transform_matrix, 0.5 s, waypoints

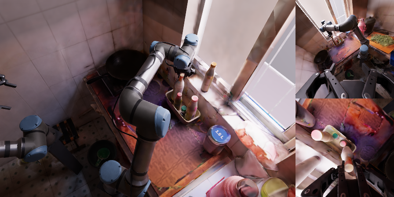R 707 -362 282, -1 6 -100, -17 98 6, 30. L -9 91 634, 50 -54 -68, -85 -47 -25, 88. Camera -153 -593 1291, 49 28 -82, 49 -87 0
right matrix: -0.986 -0.166 -0.010 0.707 -0.166 0.984 0.056 -0.362 0.001 0.057 -0.998 0.282; gripper: 0.030
left matrix: 0.182 -0.849 0.496 -0.009 -0.702 -0.466 -0.538 0.091 0.688 -0.250 -0.681 0.634; gripper: 0.088

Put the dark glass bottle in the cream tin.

right matrix: -0.986 -0.166 -0.009 0.703 -0.166 0.985 0.056 -0.369 0.000 0.057 -0.998 0.256; gripper: 0.000
left matrix: 0.183 -0.849 0.496 -0.009 -0.702 -0.466 -0.538 0.091 0.688 -0.250 -0.681 0.634
